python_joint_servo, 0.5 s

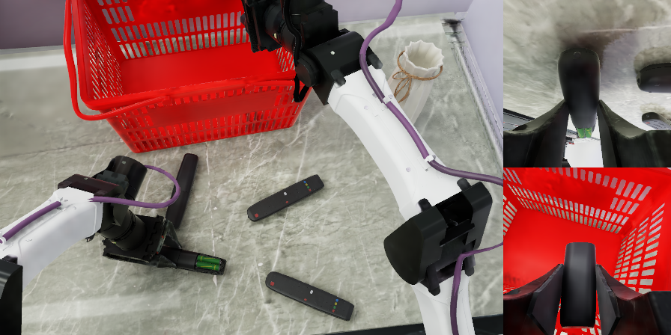R joints 27 134 138 -27 0 0, 584 -16 277, 83 41 -38, 44 -90 1, 34. L joints -17 101 56 -45 13 -92, 252 151 28, -5 -22 -97, 97 -26 1, 33. Camera 14 0 870, 44 0 -90, -1 -100 0
right.servo_j([0.467, 2.333, 2.407, -0.464, 0.007, -0.008])
right.gripper.move(0.034)
left.servo_j([-0.290, 1.755, 0.976, -0.789, 0.233, -1.604])
left.gripper.move(0.033)

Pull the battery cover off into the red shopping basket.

right.gripper.move(0.046)
left.servo_j([-0.290, 1.755, 0.976, -0.791, 0.233, -1.604])
left.gripper.move(0.000)
